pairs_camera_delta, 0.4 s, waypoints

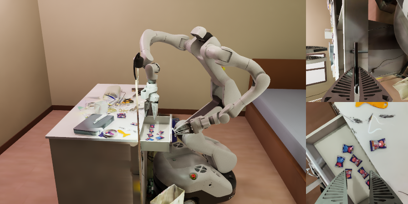R -16 98 1879, -3 95 32, -80 -21 56, 66. L 162 206 1868, -93 33 19, 37 88 29, 9. Camera 896, 0 -94 -34

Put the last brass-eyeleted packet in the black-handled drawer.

R: position x=-114 y=+21 z=-24 rotation rx=+1.7 ry=-7.7 rz=-4.3 grip=+1 | L: position x=+0 y=+0 z=+0 rotation rx=+0.1 ry=+0.1 rz=+0.0 grip=-4
